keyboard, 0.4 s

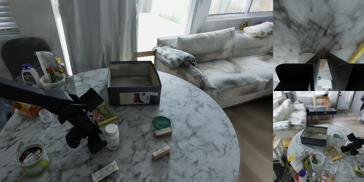R -134 543 458, 35 91 20, -50 0 86, 11. Camera 565, 1 56 83, 100 -2 0

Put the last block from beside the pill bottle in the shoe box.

> a2 r43 w22 i6 e7 j1 x11
